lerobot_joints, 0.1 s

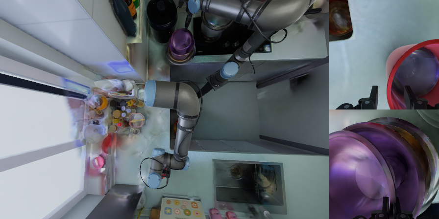R joints -72 -94 -99 -84 110 -23, 471 -103 238, -18 31 -93, 60 -72 -35, 8. L joints 52 -100 -107 -54 88 -91, -351 668 156, -12 11 -99, -78 61 16, 39. Camera -84 366 1000, 11 4 -99, -52 -85 -9
{"right_j1.pos": -72.4, "right_j2.pos": -93.7, "right_j3.pos": -99.5, "right_j4.pos": -83.6, "right_j5.pos": 110.5, "right_j6.pos": -23.4, "right_grip.pos": 9, "left_j1.pos": 51.6, "left_j2.pos": -99.9, "left_j3.pos": -107.4, "left_j4.pos": -54.4, "left_j5.pos": 88.3, "left_j6.pos": -90.6, "left_grip.pos": 45}

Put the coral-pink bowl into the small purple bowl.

{"right_j1.pos": -72.4, "right_j2.pos": -95.1, "right_j3.pos": -103.4, "right_j4.pos": -78.4, "right_j5.pos": 110.5, "right_j6.pos": -23.4, "right_grip.pos": 0, "left_j1.pos": 51.4, "left_j2.pos": -101.6, "left_j3.pos": -108.5, "left_j4.pos": -51.8, "left_j5.pos": 88.6, "left_j6.pos": -90.8, "left_grip.pos": 43}
